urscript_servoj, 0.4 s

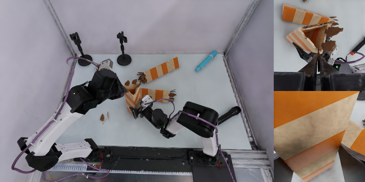R joints 61 112 35 76 17 1, 271 80 100, 72 69 -2, 69 -72 0, 73. L joints -44 64 83 -58 -17 -48, 222 120 329, 74 -32 -59, -1 -88 47, 2. Camera -184 21 963, 53 6 -85, 4 -100 -4
servoj([1.0730, 1.9625, 0.6101, 1.3236, 0.3025, 0.0143]) # right
rq_move(38) # right
servoj([-0.7751, 1.1140, 1.4469, -1.0135, -0.3042, -0.8415]) # left
rq_move(249) # left

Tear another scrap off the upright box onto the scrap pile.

servoj([1.0708, 1.9677, 0.6066, 1.2813, 0.3001, 0.0144]) # right
rq_move(56) # right
servoj([-0.2874, 0.7832, 0.9954, -0.9137, 0.2005, -0.3660]) # left
rq_move(255) # left
